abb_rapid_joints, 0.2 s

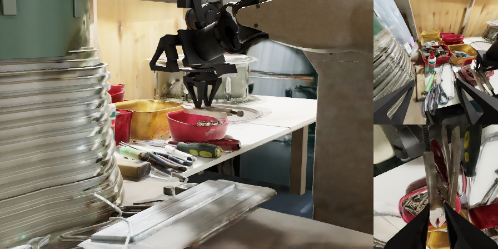R joints -59 -30 92 109 30 -10 83, 388 35 102, -2 -1 -100, 32 95 -2, 30. L joints -53 2 17 -144 8 23 17, 306 276 218, 92 -14 -37, -15 -99 0, 89. Camera -266 1048 275, 56 -81 -18, -82 -57 0
T_ROB_R: MoveAbsJ [-59.0,-29.6,92.5,109.0,29.9,-10.3,83.4], vmax, fine, tool0;
T_ROB_R: g_MoveTo 29.6;
T_ROB_L: MoveAbsJ [-53.5,2.5,16.5,-144.3,7.8,23.3,17.5], vmax, fine, tool0;
T_ROB_L: g_MoveTo 89.2;

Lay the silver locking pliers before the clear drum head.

T_ROB_R: MoveAbsJ [-60.0,-37.0,92.9,114.5,29.8,-8.4,81.9], vmax, fine, tool0;
T_ROB_R: g_MoveTo 0.0;
